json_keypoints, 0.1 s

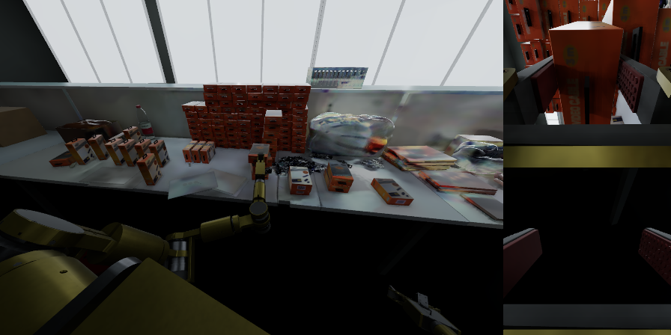R 560 -431 -223, 74 -2 -67, -2 -100 0, 83. L 725 291 167, 93 36 0, 1 0 -100, 47. Base. Head 25 33. Camera 50 25 587, 76 36 -55, 42 -91 -1
{"right": {"points": [470.9, -429.1, -142.4, 561.2, -379.6, -222.8, 558.8, -482.6, -222.8]}, "left": {"points": [613.5, 247.4, 166.7, 725.6, 290.6, 133.4, 725.3, 290.7, 200.9]}, "base": [0.0, 0.0, 0.000], "head": [0.437, 0.574]}

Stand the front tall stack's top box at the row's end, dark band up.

{"right": {"points": [470.8, -429.1, -142.5, 561.1, -379.7, -222.9, 558.7, -482.7, -222.9]}, "left": {"points": [613.6, 247.4, 166.4, 725.6, 290.5, 137.4, 725.4, 290.7, 196.2]}, "head": [0.435, 0.574]}
